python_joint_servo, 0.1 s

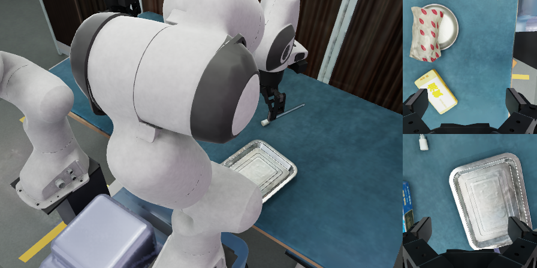R joints 7 -27 0 -156 0 128 -9, 367 -208 225, 0 0 -100, -49 -87 0, 85. L joints -1 -40 1 -153 1 112 45, 329 252 304, -1 1 -100, -100 1 1, 85. Camera -306 -473 909, 55 38 -75, 57 -82 0
right.servo_j([0.122, -0.477, -0.004, -2.717, -0.004, 2.240, -0.151])
right.gripper.move(0.085)
left.servo_j([-0.009, -0.703, 0.015, -2.663, 0.017, 1.947, 0.786])
left.gripper.move(0.085)

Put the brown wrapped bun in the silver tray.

right.servo_j([0.069, -0.550, -0.074, -2.687, -0.050, 2.135, -0.240])
